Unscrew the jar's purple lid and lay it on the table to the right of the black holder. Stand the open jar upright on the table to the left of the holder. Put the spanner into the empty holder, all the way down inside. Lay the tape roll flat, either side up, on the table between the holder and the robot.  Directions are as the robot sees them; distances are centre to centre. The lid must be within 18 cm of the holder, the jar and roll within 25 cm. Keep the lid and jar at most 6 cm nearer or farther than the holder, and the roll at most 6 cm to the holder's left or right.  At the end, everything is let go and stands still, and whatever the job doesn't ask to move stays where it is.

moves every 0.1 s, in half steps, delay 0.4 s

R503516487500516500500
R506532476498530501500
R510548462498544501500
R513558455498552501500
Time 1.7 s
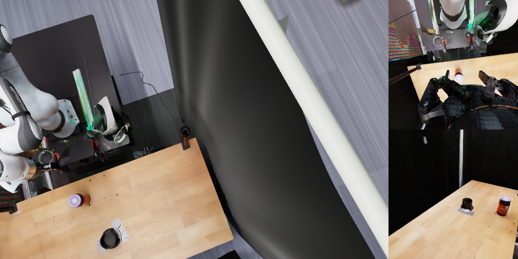C577 R339804273495600505597503522088e302728382

R513562451498556501500
R513562451498556499500
R515560450498556499500
R513560451498558499500
R515558450498558501500
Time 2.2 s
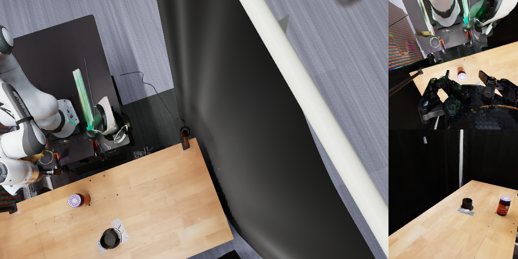C577 R340811268496600504600504500088e306725378

R513560451498558501500
R515560450498558499500
R515560450498558499500
R515560450499558498500
R513560451499558498500
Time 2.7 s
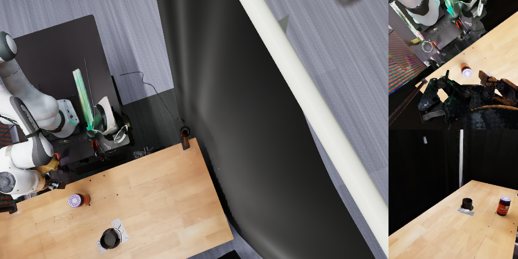C577 R342821260498600503594503466088e313720369

R515560450499556498500
R517558448498556499500
R518556445498558499500
R520552445499556498500
R517538456499542498500
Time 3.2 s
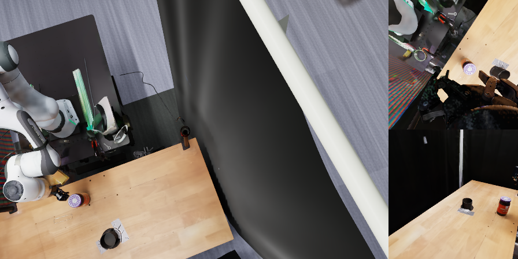C577 R343832253499600502577502436088e318717357

R516534458499536498500
R515530463499534498500
R513526463499532498500
R511524466499528498500
R509516473500520500500
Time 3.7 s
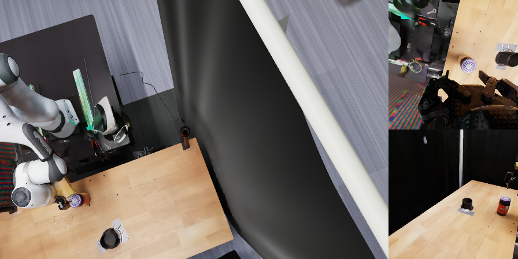C577 R345842246499600501556501417088e321715345

R506514476500516500500
R506512476498516501500
R504512476498516501500
R503514474499518502500
R503514474499518502500
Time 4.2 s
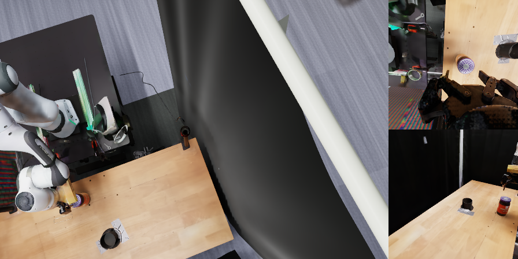C577 R347846243501600501543501410088e322715338

R502510477499514502500
R503506481498508501500
R502502485
R500500485
R501498487
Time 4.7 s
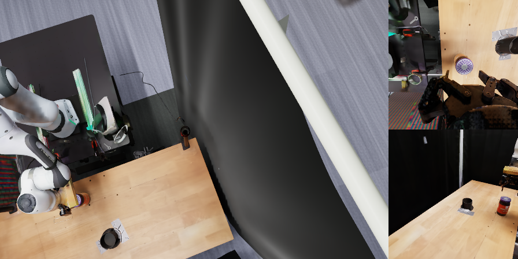C577 R347848241500600501535500406088e322715334

R501498487
R499498490
R500500492
R499500496
hold
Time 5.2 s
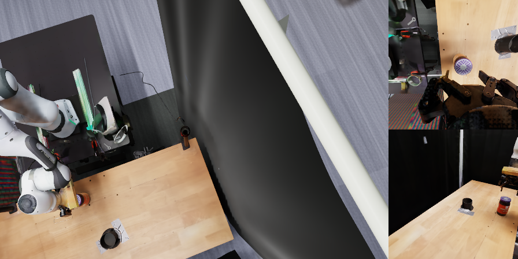C577 R348849240501600500533500406088e322715333

hold
hold
hold
R506516498
R510532497
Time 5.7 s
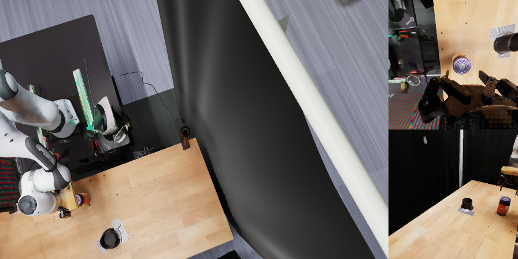C577 R348849238500600500533500405088e322715332

R510532497
R508538500
R504538499
R502536499
R500530500
R501526502
R499524502
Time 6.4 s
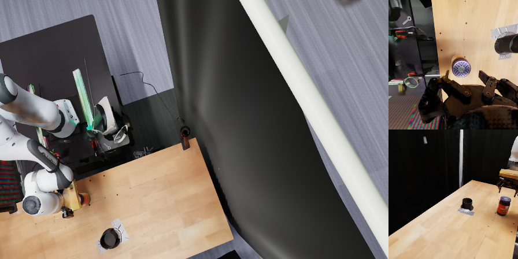C577 R349854238500600499533499406088e322716327

R499522502
R499522502
R497522503
R497516503
R497510503
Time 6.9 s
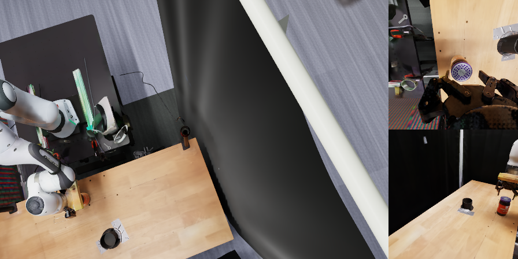C577 R350859237500600500533500406088e322717322

R497506505
R497502503
R497500503
R497500505
R497500505501500502460
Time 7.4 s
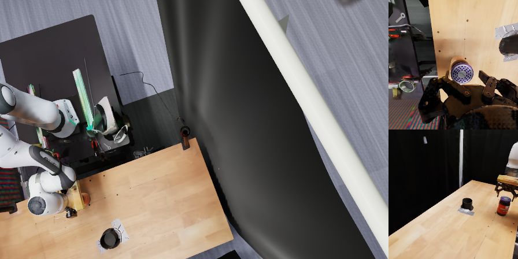C577 R350861237500600500533500405088e321717320

R497500505501500502460
R497500505500500500460
R499500502500500500460
R501500502500500500460
R501500502500500500460
R501500502500500500460
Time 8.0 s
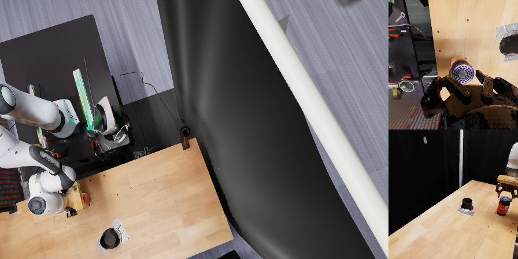C577 R349861238500600500533500405066e321717319

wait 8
R504468499
R509438495
R535434484
R560432471
R584444458
R596460451
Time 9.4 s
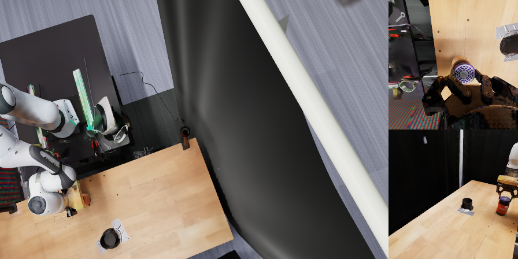C577 R349861238500600500532500405066e322717320

R597472446
R596484443
R595488439
R595490437
R597490436
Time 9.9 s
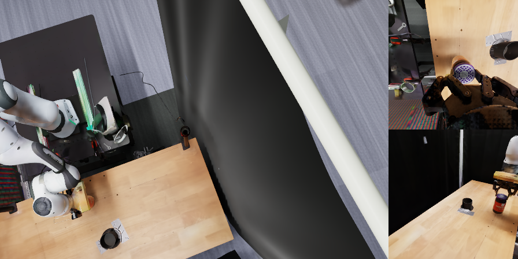C577 R361854234500600498533498406066e323717320

R597488436
R597488436
R597488436
R596488434
R594488435
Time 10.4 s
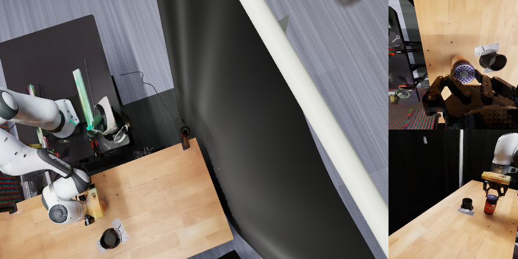C577 R376854228500600498533498406066e324720311

R594490433
R592490433
R591490431
R589490432
R589490432
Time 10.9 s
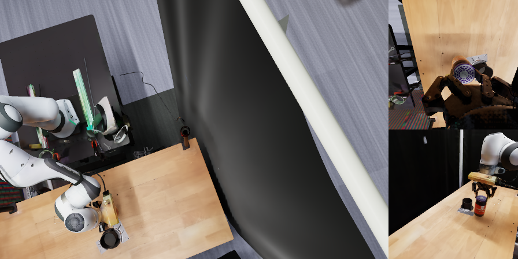C577 R395854221501600499533498406066e328727299

R585492433
R565492443
R554500448
R543506453
R538508456
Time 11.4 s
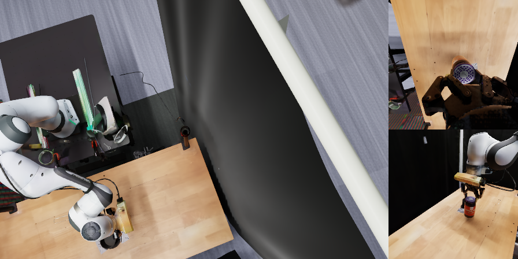C577 R411854213502600499533499406066e334734290

R533506460
R524508466
R513508472
R506508476
R502506477
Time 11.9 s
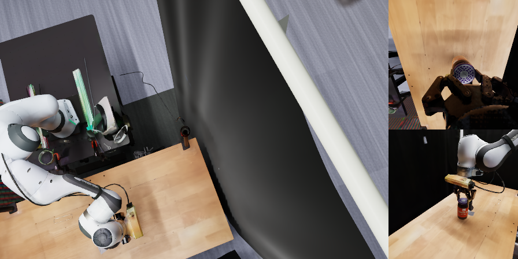C577 R419856209502600500533499406066e338741284

R502506477
R502504477
R502500479
R504494478
R504492478
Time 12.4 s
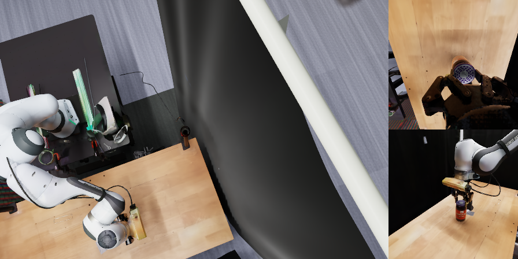C577 R421860208502600501533500406066e340744282

R504492478
R502492479
R502492477
R501492481
R501492487
R501494496
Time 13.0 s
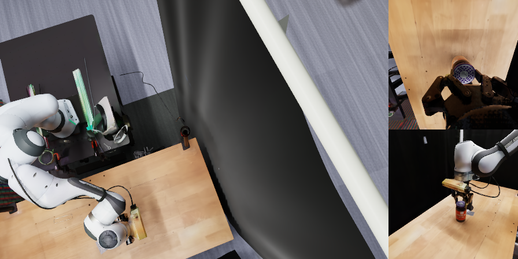C577 R421861208501600501533500406066e341745282

hold
hold
hold
R496502501
hold
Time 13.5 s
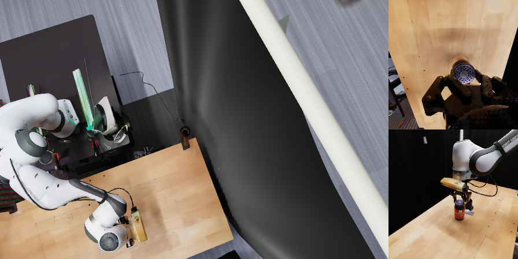C577 R421860205500600500533500405066e342746281

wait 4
R499506502
R499512502
R499520502
R501524502
R500526500
R502532499
R502530499
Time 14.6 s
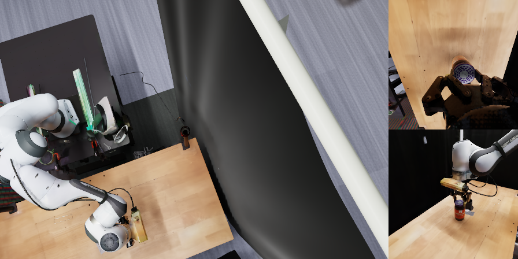C577 R421861205499600500533501405066e342747281

R502530499
R502530499
R502530499
R502530499499454498490
R502530499499406498490
R502530501501368498490
R501530504503350497490
R501530504505342496490
R500530506506338498490
R500530508506336498490
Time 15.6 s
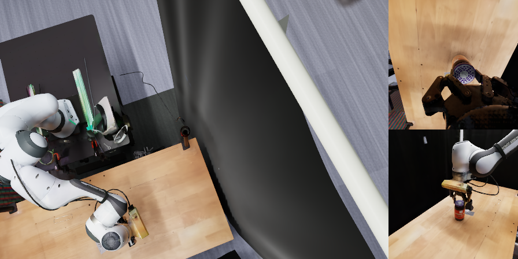C577 R421861205498600498562500421066e342747280

R499530511508336500490
R499530511508334500490
R499530513509334502490
R499530513509334502490
R501530512507334502490
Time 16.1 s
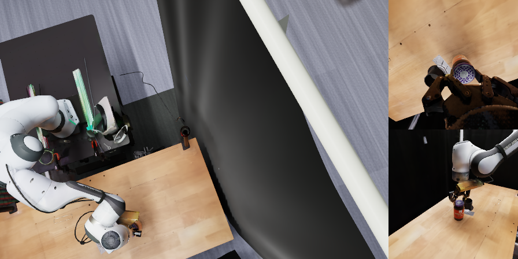C577 R421861204499600497600501509066e338749277

R502522514508382500490
R502514514508428500490
R498500517508464500490
R496488516506480500490
R497470513506486500490
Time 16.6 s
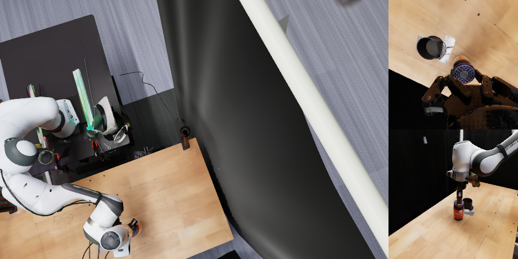C577 R421861203500600497549503587066e334751274

R497454511504490501490
R497458511504490501490
R497468513504492501490
R495480514504492499490
R495490514506494498490
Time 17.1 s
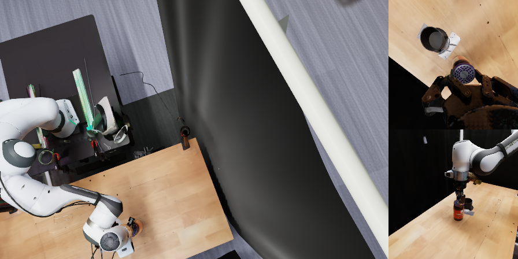C577 R422859204500600498538501593066e333751274

R495492514506494498490
R496492516506494498490
R495492514504494499490
R494494510
R496496507
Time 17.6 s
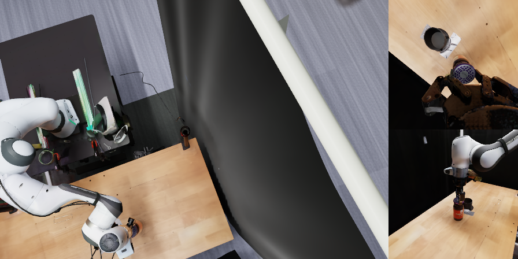C577 R422856204500600498537502593066e333750274

R496500507
R497502505
R499502502
hold
hold
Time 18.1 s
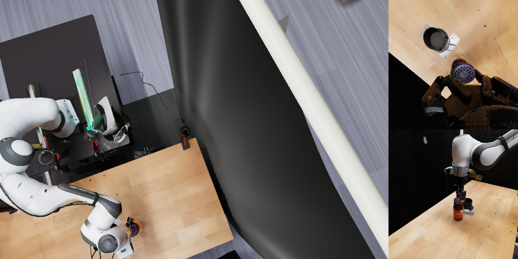C577 R421855205500600500534500594066e332750275

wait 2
R476504488500508500490
R449508479500516500490
R425512469500524500490
R411514462498530499490
R410514460498532499490
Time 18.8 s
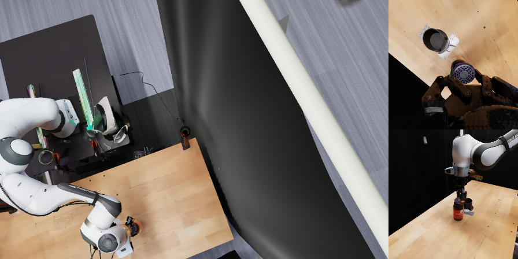C577 R421855205500600500534500594066e331749275

R413516464496532499490
R416514467496532499490
R419514468496534499490
R419514468496534499490
R418512466496534499490
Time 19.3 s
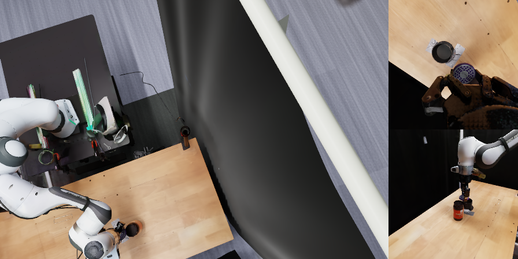C577 R404858199499600502547498588066e325747275

R420514466496532499490
R420514464496532499490
R420514464496532499490
R422514463496532499490
R422516465496532499490
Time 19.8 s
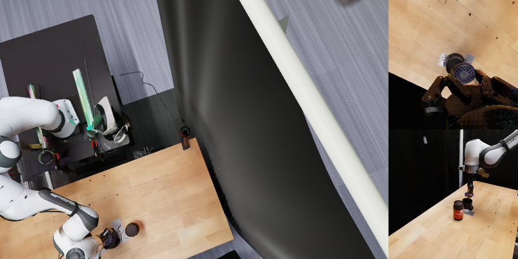C577 R387860192499600502562499578066e319745276

R424518465496534499490
R426530466498536499490
R431542467498536499490
R445562472498536499490
R460580474495534497490
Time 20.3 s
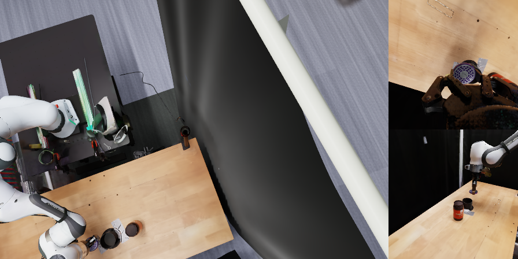C577 R370863186499600502575499566066e315744276

R482596478497530497490
R495598483497526497490
R506584484498520499490
R512574484496518499490
R514562482496514501490
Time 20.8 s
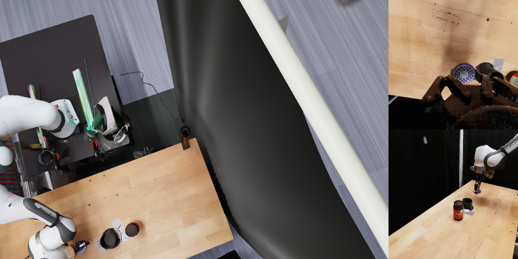C577 R357870182499600502586500551066e312746275

R513554478496512501490
R513548478494510502490
R512540476494510502490
R512538476494506502490
R512536476494504502490
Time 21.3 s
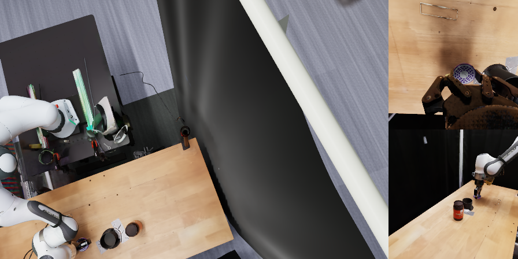C577 R355883183501600503591498541066e312751271

R512534476494504502490
R510532476
R511532478
R513530478
R513528478
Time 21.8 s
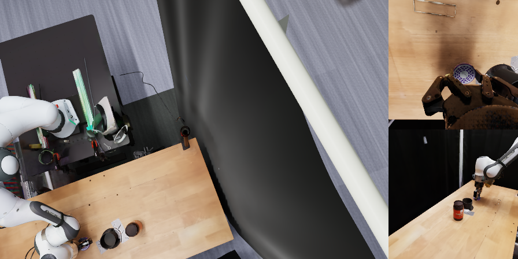C577 R355886183501600502592498538066e312753269

R513528478
R513526478
R510524476497502503522
R510522476497502503522
R511522478497502503522
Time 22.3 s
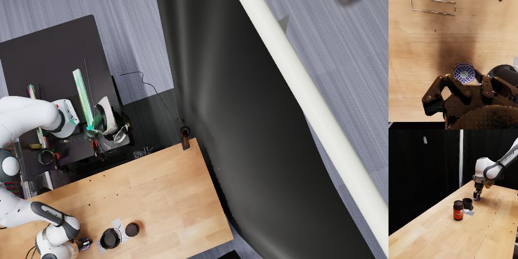C577 R355888183501600502593498538066e312754269

R511522480497502503515
R509520481497500503505
R510520485
R507514488
R504508493
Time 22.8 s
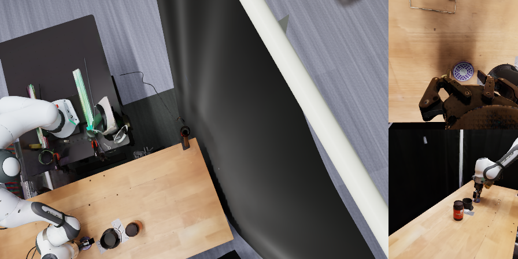C577 R355889182501600502593498538088e313756268

R500500494
R498496499
R498494501
R499496502
R499496504
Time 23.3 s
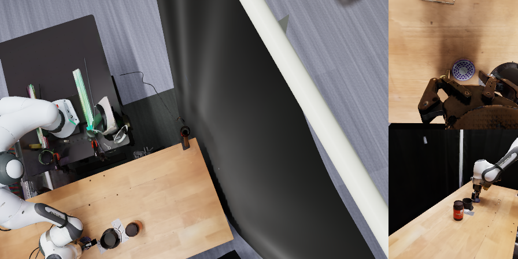C577 R357892180500600501593500538088e314758267

R499496504
R499496504
R499496504
R499496504
R499496504
R499496504
R499496504
R497498505
R498498507
R497500505
R499500504
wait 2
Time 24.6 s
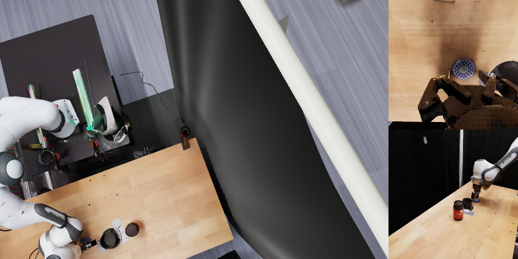C577 R357891180500600500593500538088e314758267

hold
hold
hold
hold
hold
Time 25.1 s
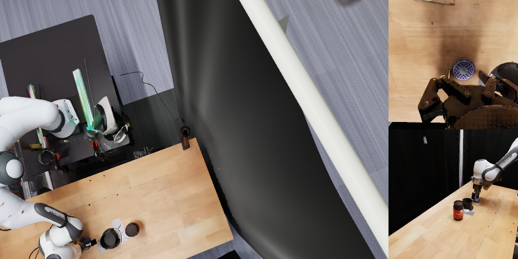C577 R356891180500600501593500538088e314756268

R499464502
R497430505
R482404526
R466390551504502501500
R449414578507500502500
R439442596509500504500
R435472605511500503500
R439488604511498501500
R442494599508498500500
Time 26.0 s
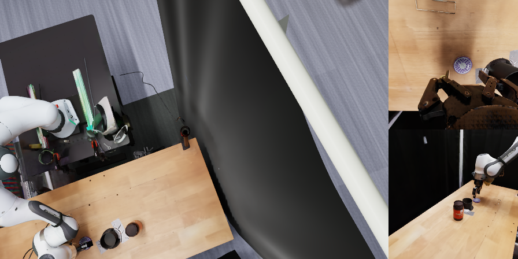C577 R354878182501600498593500536088e312749273

R445494594506498500500
R446492590506500498489
R448490589504500499489
R449488587504498499484
R449488585504498499493
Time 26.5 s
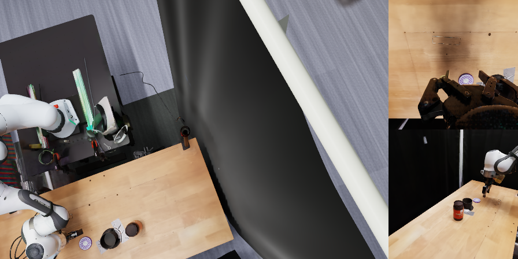C577 R341876199498600504594501535088e308737283

R449488585504498499486
R448488583502498499493
R447488581502498499486
R449488580502498499493
R449486578502498499486
